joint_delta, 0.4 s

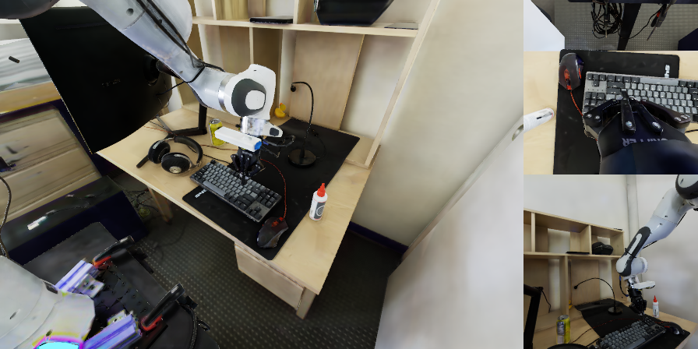R joints -8 30 2 -107 -5 118 -5, 541 -69 89, -34 -1 -94, -1 100 -1, 0. Camera 161 -418 555, 62 45 -65, 58 -81 -1

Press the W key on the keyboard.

R536497523499528496566501
